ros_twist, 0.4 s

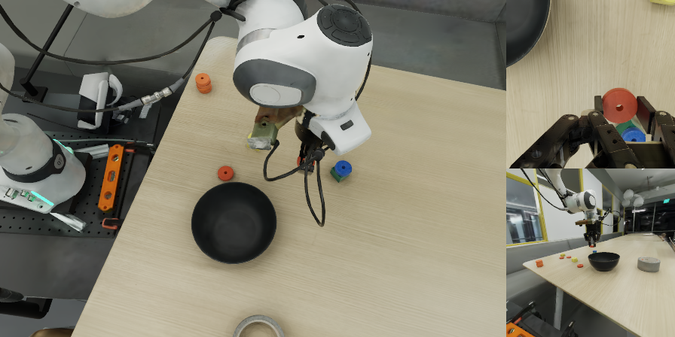R 616 12 98, -1 0 -100, 15 99 0, 36. Camera 536 -342 731, -4 46 -89, 100 9 0

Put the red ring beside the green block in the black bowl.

twist: {linear: {x: -0.137, y: -0.191, z: 0.066}, angular: {x: -0.01, y: -0.01, z: 0.21}}
gripper: {position: 0.000}
